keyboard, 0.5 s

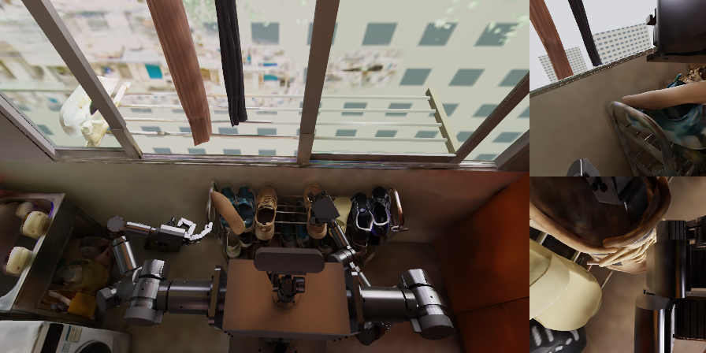R 232 1229 624, 2 90 44, -7 44 -89, 0, tips -59 -77 127, -62 -101 125, -33 -84 68, -5 -90 65. L -372 1170 520, 2 38 92, 100 -3 -1, 129, tips -62 47 147, -95 192 126, -73 218 119, -11 105 32. Camera 1354, -1 84 54, 100 2 0

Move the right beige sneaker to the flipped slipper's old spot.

R> d1 f8 e1 l1
